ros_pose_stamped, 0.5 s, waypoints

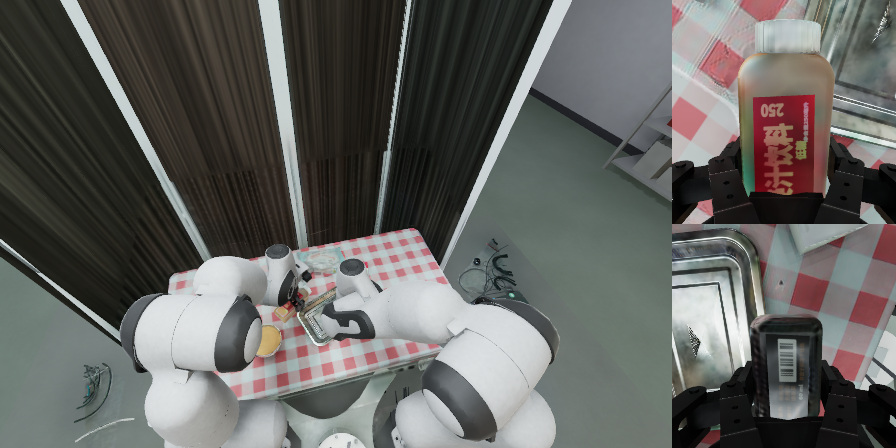R 321 -54 129, -3 1 -100, -90 -43 2, 44. L 422 153 100, -1 -1 -100, -71 -71 1, 54. Camera -117 9 1115, 68 -4 -73, -7 -100 -1
right_pose: {position: {x: 0.3208, y: -0.0535, z: 0.1288}, orientation: {x: 0.846, y: -0.532, z: -0.016, w: 0.004}}
right_gripper: {position: 0.0439}
left_pose: {position: {x: 0.4219, y: 0.1526, z: 0.1000}, orientation: {x: 0.924, y: -0.383, z: -0.001, w: 0.005}}
left_gripper: {position: 0.0536}

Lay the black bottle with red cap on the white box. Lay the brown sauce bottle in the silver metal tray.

right_pose: {position: {x: 0.3547, y: -0.1882, z: 0.1281}, orientation: {x: 0.905, y: -0.426, z: -0.003, w: -0.001}}
right_gripper: {position: 0.0035}
left_pose: {position: {x: 0.4148, y: 0.0378, z: 0.0757}, orientation: {x: 0.881, y: -0.472, z: 0.001, w: 0.000}}
left_gripper: {position: 0.0135}
